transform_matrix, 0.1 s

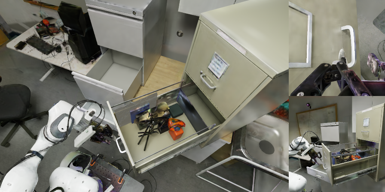R 262 -50 255, 13 -70 -70, -63 49 -60, 34. Camera 97 -348 1117, 50 28 -82, 49 -87 0
matrix: -0.765 -0.631 0.128 0.262 -0.520 0.489 -0.700 -0.050 0.379 -0.602 -0.702 0.255; gripper: 0.034

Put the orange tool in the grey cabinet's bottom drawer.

matrix: -0.855 -0.502 0.131 0.248 -0.459 0.615 -0.641 -0.042 0.241 -0.608 -0.757 0.291; gripper: 0.075
